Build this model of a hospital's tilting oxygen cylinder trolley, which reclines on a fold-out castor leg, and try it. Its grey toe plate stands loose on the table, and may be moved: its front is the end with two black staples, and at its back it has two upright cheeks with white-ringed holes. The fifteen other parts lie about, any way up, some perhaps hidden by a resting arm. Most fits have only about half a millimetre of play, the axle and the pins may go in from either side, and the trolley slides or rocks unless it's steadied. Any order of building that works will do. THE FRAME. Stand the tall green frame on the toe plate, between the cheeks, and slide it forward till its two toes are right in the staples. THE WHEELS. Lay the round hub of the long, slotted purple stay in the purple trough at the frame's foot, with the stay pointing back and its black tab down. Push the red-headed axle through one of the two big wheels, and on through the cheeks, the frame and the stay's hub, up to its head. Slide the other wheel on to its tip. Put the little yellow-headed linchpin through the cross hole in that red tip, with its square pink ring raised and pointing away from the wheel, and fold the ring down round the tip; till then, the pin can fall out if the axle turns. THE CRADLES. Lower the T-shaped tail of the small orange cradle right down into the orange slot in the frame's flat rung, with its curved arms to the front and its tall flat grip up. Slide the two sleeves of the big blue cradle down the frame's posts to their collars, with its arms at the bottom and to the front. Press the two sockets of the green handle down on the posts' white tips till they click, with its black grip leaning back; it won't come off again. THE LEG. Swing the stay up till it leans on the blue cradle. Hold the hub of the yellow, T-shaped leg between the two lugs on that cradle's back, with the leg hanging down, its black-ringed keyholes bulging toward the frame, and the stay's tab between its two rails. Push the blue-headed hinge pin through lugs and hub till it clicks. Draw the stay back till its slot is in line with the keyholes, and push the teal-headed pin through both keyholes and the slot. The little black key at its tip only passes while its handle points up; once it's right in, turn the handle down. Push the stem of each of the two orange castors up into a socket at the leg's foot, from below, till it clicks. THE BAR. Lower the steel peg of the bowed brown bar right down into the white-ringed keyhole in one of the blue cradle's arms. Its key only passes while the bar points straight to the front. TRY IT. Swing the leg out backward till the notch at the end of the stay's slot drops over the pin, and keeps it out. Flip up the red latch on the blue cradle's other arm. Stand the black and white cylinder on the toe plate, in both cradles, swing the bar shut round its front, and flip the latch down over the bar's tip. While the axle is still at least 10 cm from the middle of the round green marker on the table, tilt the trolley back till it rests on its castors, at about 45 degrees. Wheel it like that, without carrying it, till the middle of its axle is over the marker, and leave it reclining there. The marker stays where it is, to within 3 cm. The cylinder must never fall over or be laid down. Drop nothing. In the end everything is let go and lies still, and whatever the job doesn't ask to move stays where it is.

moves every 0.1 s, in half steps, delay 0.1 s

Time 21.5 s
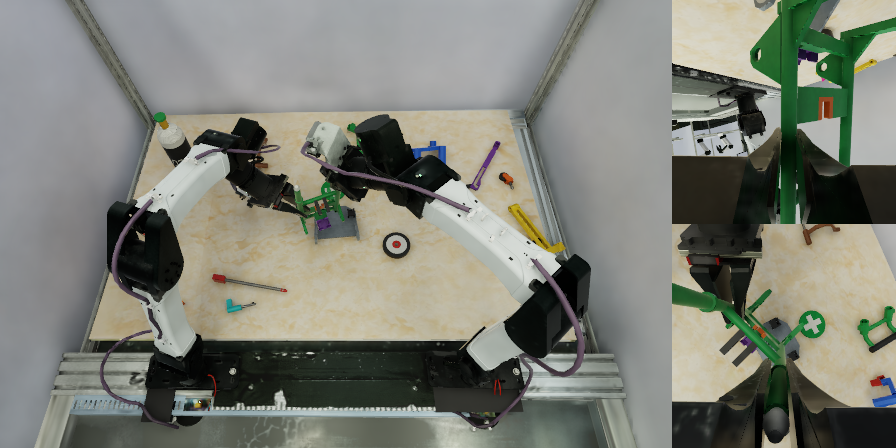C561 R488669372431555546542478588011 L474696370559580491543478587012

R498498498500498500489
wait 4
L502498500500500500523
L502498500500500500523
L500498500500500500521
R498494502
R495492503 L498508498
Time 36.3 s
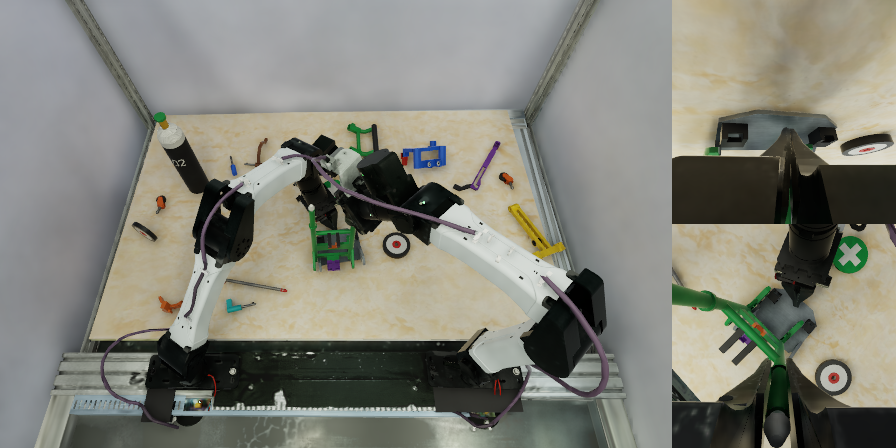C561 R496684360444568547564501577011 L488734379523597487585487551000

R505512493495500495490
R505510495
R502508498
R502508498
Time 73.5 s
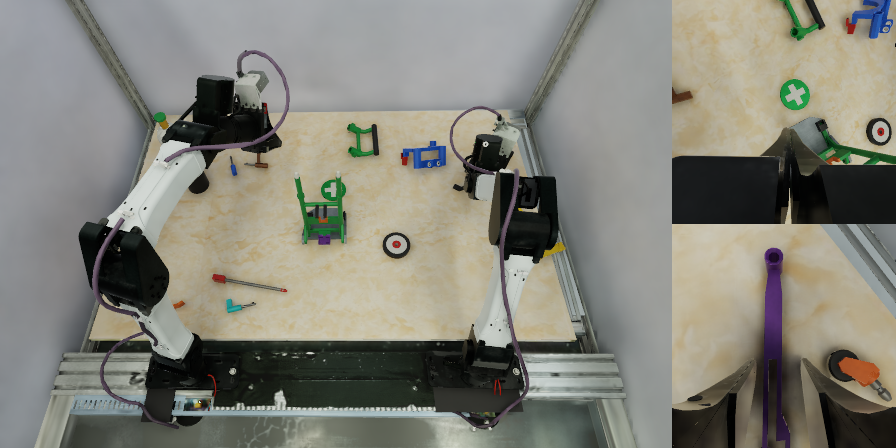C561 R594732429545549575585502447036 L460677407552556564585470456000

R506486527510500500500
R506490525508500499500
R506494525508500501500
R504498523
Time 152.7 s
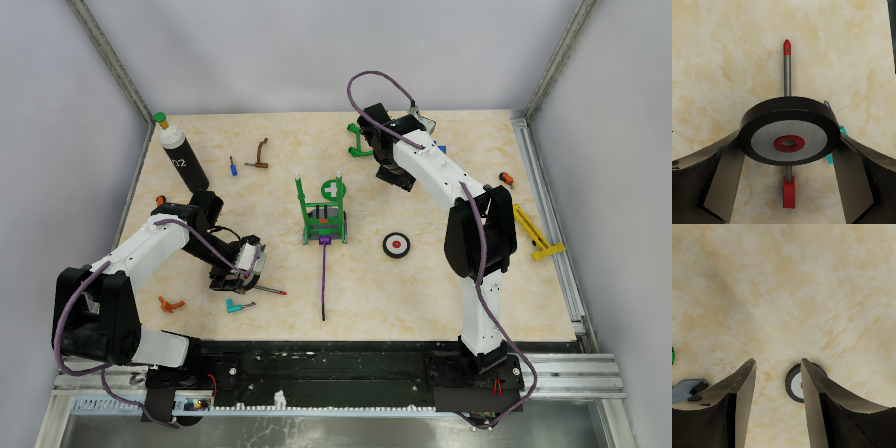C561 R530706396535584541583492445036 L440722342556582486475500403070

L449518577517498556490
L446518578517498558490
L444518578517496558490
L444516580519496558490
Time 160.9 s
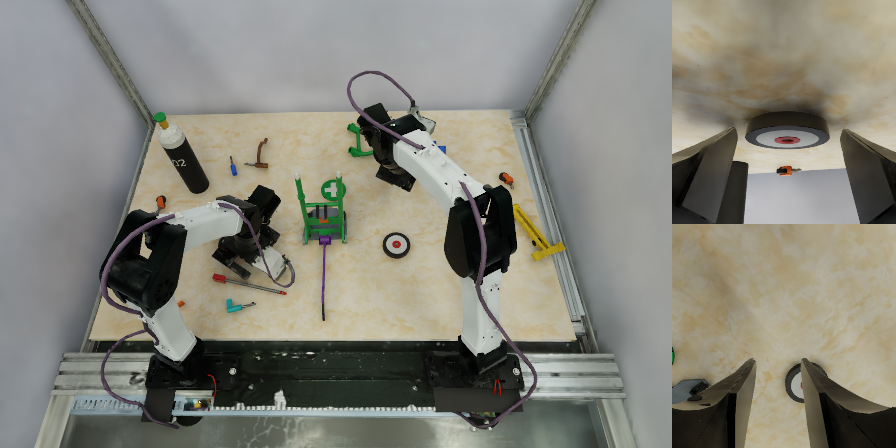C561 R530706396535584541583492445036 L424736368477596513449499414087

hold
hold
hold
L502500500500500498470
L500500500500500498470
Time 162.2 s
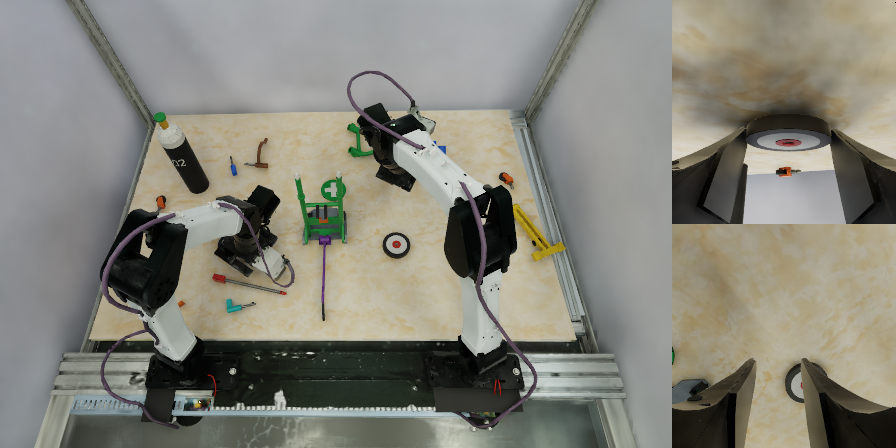C561 R530706396535584541583492445036 L423736368477596512449499414069

L504434503
L507428509
L506440511
L505456507
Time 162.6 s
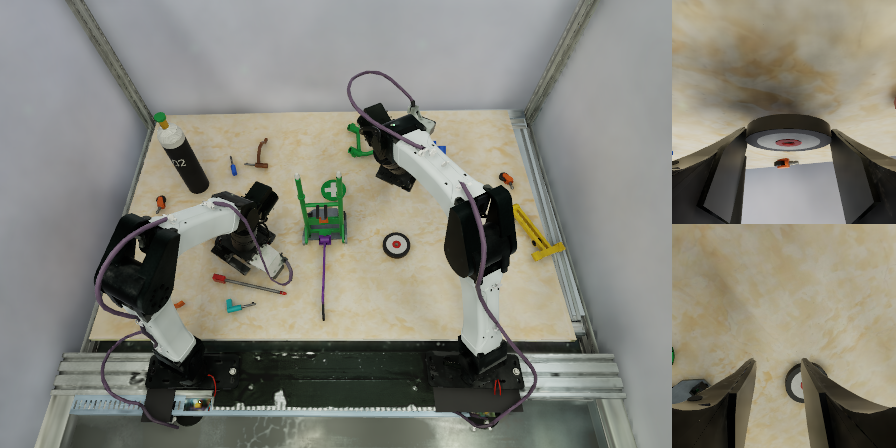C561 R530706396535584541583492445036 L423731368477596512449499414069

L503468505
L505472505
L507472509
L507476509
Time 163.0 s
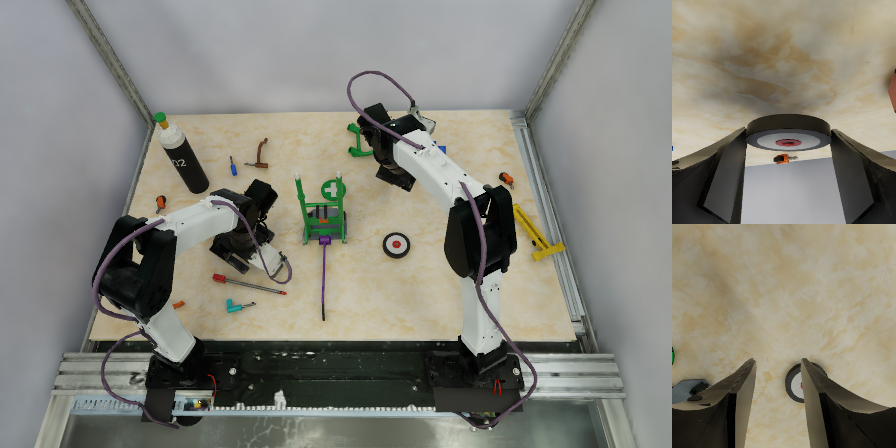C561 R530706396535584541583492445036 L423729367476596511449498414069

L505482507
L504492503
hold
hold
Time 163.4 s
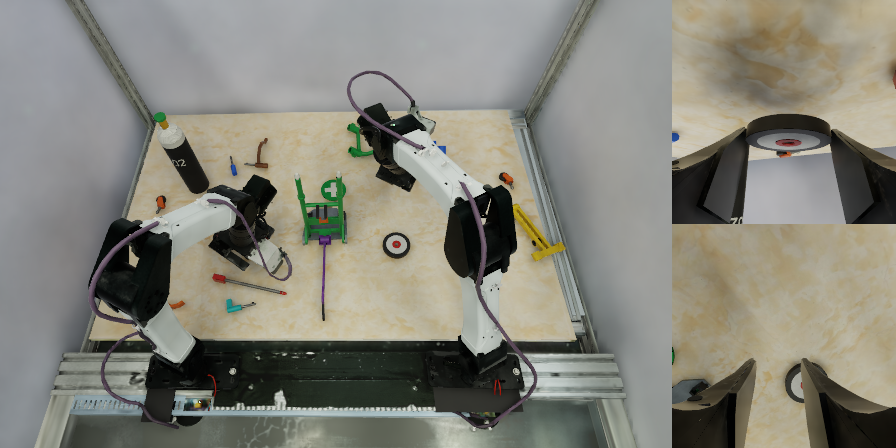C561 R530706396535584541583492445036 L423726368477596513449500414069

hold
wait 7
L506482501497496493490
L512460502496494485490
L520430499492492474490
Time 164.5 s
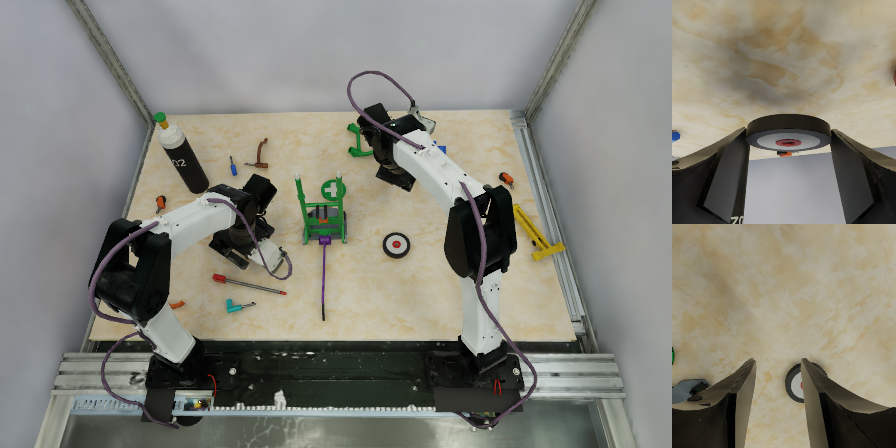C561 R530706396535584541583492445036 L424724369478597514449501414069

L522410491489490468490
L523398482485486459490
L529394472482486452490
L534416465476486449490
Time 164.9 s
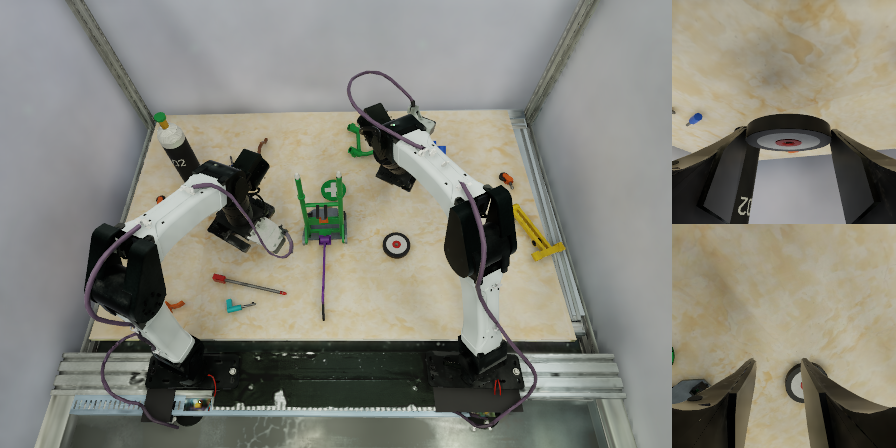C561 R530706396535584541583492445036 L429711373493599512453508412069

L537440460472486447490
L541464458471486444490
L547478461473486443490
L552486470475486441490
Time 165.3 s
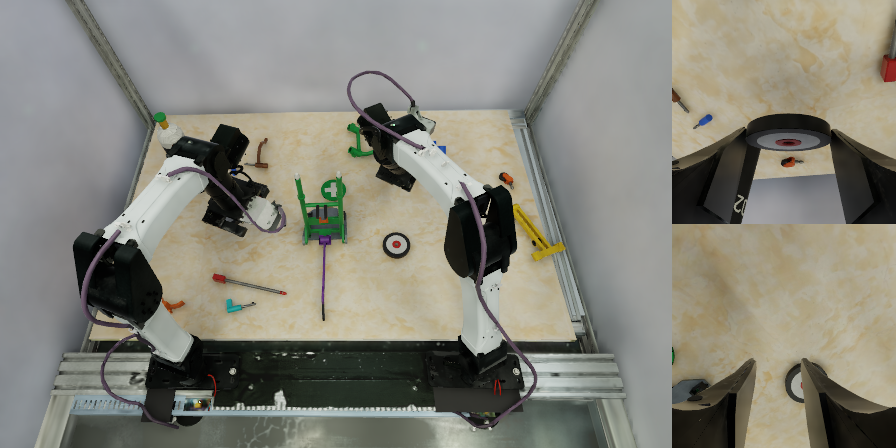C561 R530706396535584541583492445036 L433701371517598505461511409069

L557488477478486439490
L560486484478486438490
L561486490480484436490
L562486492481484434490
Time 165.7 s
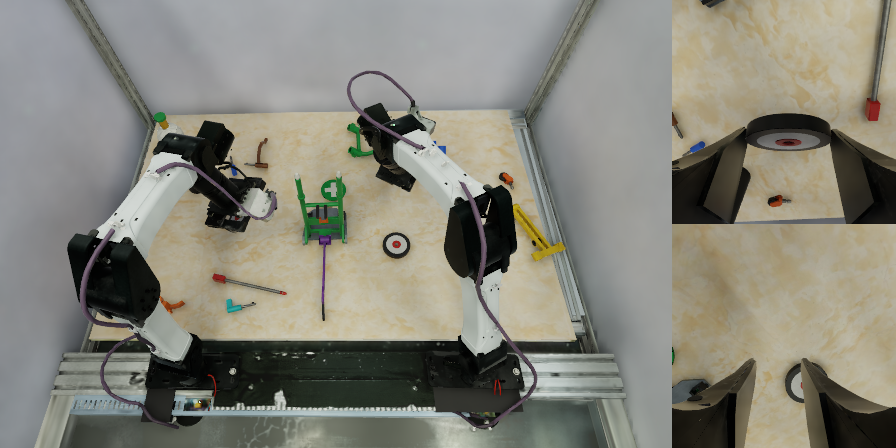C561 R530706396535584541583492445036 L439699369543590498472512405069

L564490494481484434490
L564498494479486434490
L564506494479486434490
L561518496479486434490
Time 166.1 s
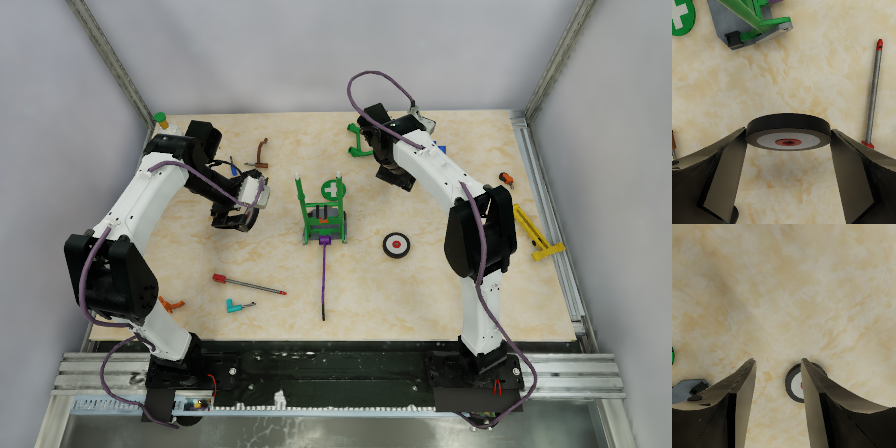C561 R530706396535584541583492445036 L445697369563578497480512403069

L560526502479484432490
L560544506481484432490
L557558510483486434490
L555566509486488441490
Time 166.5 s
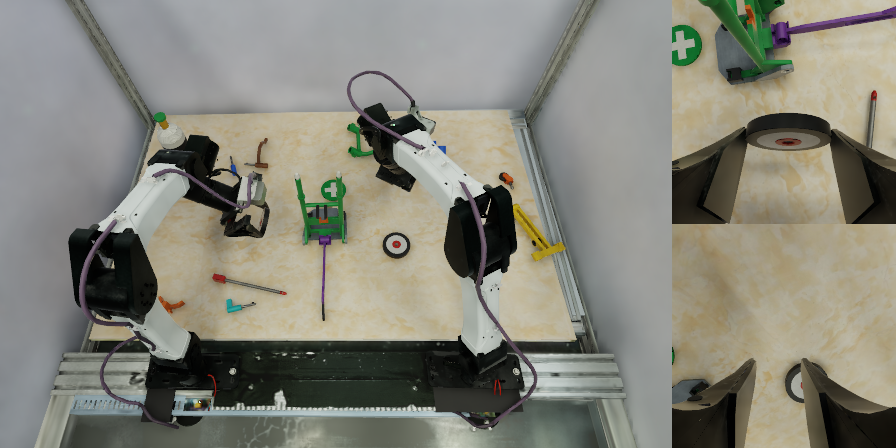C561 R530706396535584541583492445036 L452704368582557496492505400069

L553564513491490446490
L551556513496490453490
L547544512499492457490
L539528511500496464490
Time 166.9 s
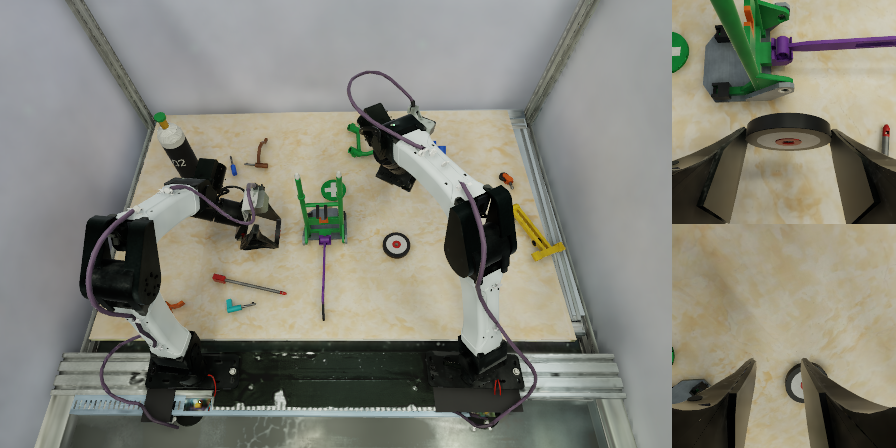C561 R530706396535584541583492445036 L457716368591542499499500400069

L537518508501500470490
L536514502500502474490
L536516490500504478490
L531516485497504479490
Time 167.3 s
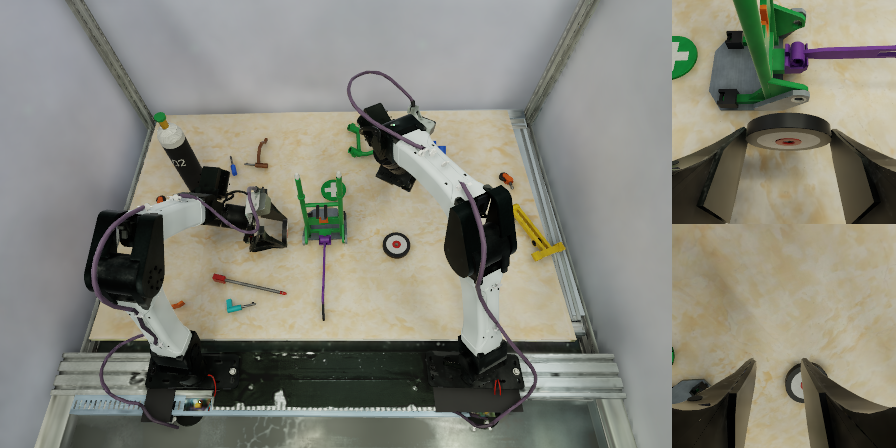C561 R530706396535584541583492445036 L460720371593536502502502400069

L525512486497504481490
L523508486497504483490
L523508482496506485490
L526510478494506485490
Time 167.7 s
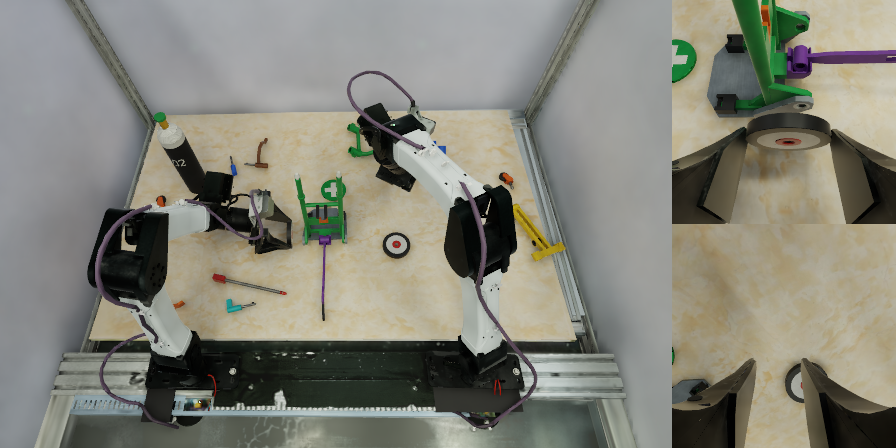C561 R530706396535584541583492445036 L462722371594533504503502400069

L526514476494508485490
L520512475494506487490
L516506476496506487490
L512502478496506487490
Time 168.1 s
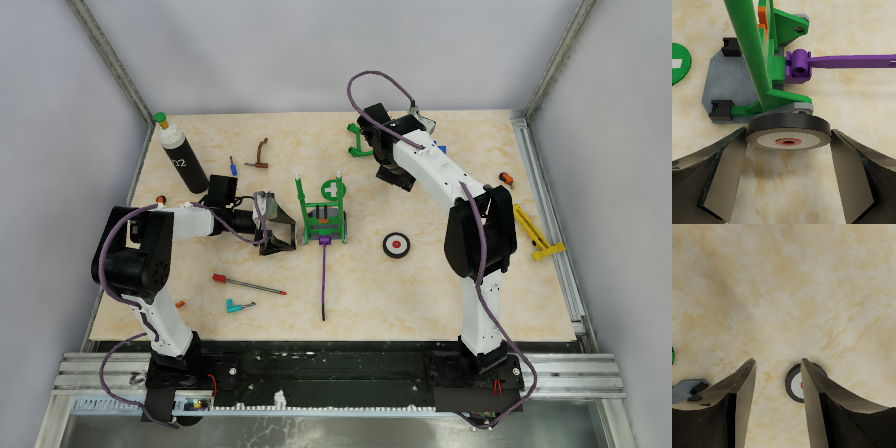C561 R530706396535584541583492445036 L465724371595531503503501400069

L510500479496506489490
L510500477496508489490
L508500477496508489490
L508502479495506491490
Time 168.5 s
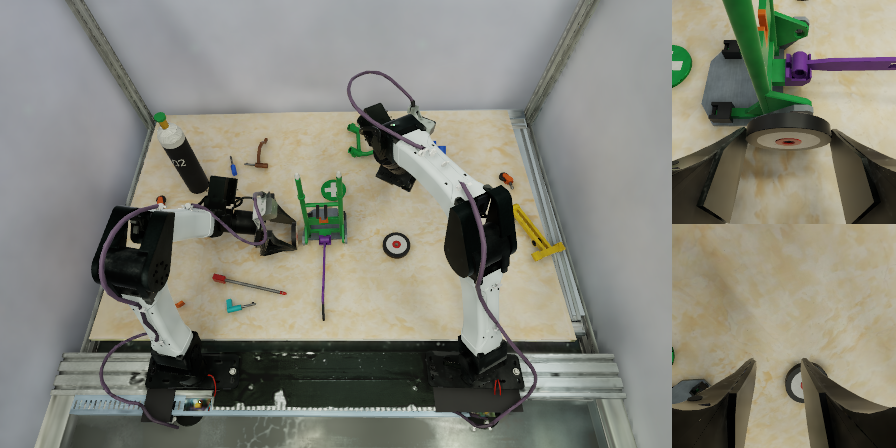C561 R530706396535584541583492445036 L465723371596529503503501400069

L507502483497504493490
L504500490
hold
L499498504
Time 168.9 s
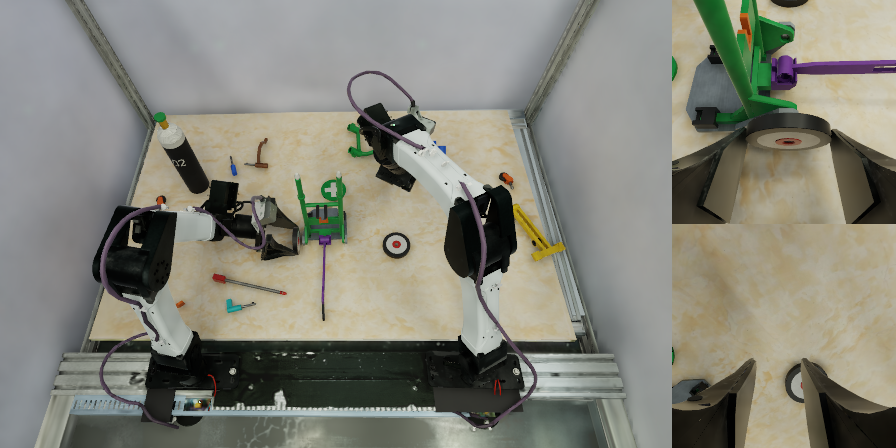C561 R530706396535584541583492445036 L466724368597526500500499400069

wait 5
L504502503
L510502504
L512506504502498502490
L512510502
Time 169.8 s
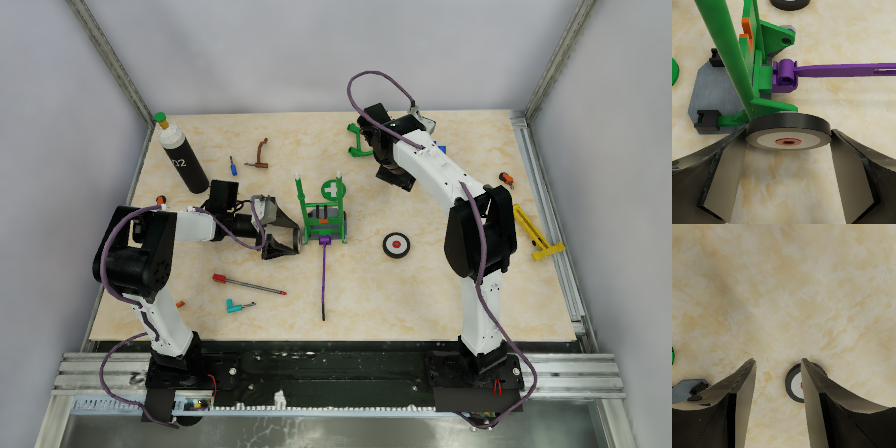C561 R530706396535584541583492445036 L467723368597525500500500400069

L506512501
L502512502501496504490
L500512502501496506490
L500510502501496506490
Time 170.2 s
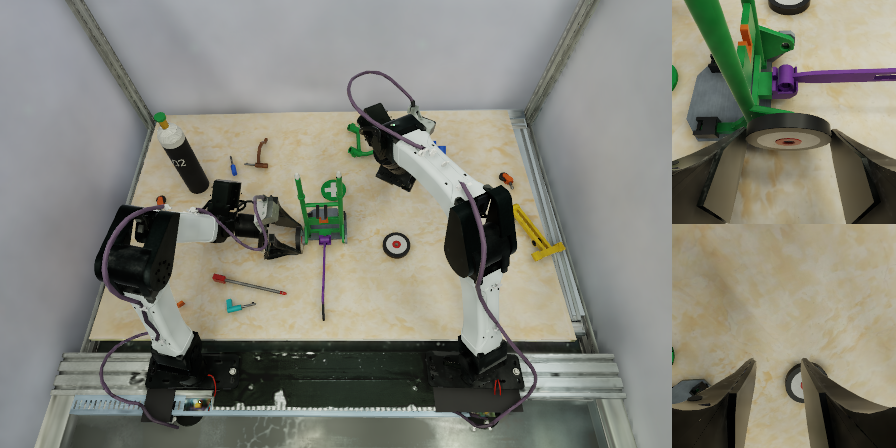C561 R530706396535584541583492445036 L468723368597524500500500400069

L498510502501496506490
L498510502499496504490
L498506502
hold
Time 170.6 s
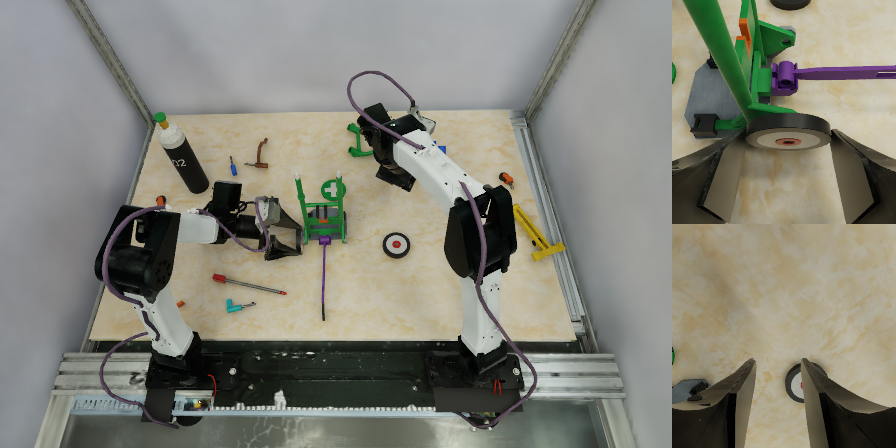C561 R530706396535584541583492445036 L468725368597526501501499400069

hold
hold
hold
hold
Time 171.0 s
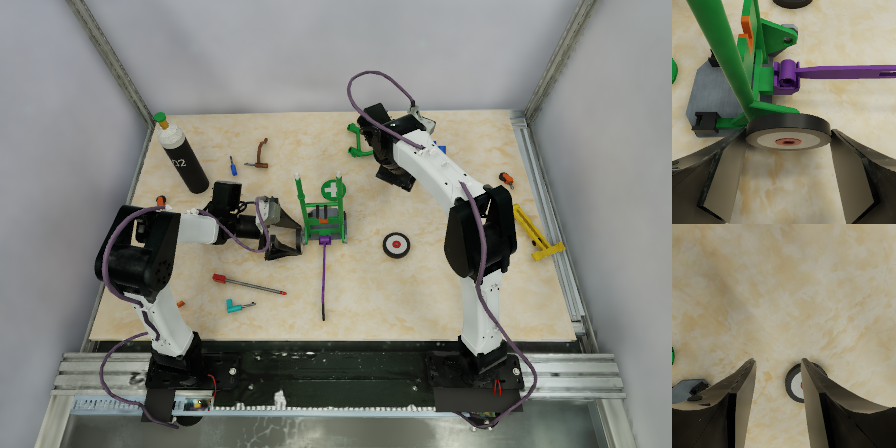C561 R530706396535584541583492445036 L468725368596526501502500400069

L500500500500500500519
L500500500500500500519
L500500500500500500517
hold
